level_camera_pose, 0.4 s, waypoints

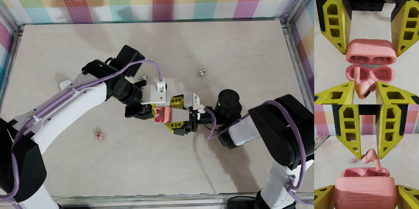R 31 708 294, -100 7 5, 5 1 100, 60. L -18 682 303, 54 84 -2, -2 -1 -100, 22. Camera 812, -1 91 42, 100 1 0
R508677324400507505505501600060 L495670326554584498498499400022

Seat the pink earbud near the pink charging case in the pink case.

R508677324400507505505501600020 L496670326554584499498500400015
